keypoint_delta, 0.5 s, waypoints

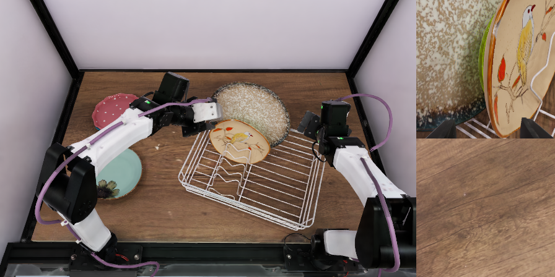R 349 778 541, 22 66 72, 90 15 -41, 88. L 2 731 528, 68 67 31, 12 32 -94, 35. Camera 935, -1 84 54, 100 1 0

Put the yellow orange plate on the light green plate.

R500500500500499500500499500 L541537513502500502501492509
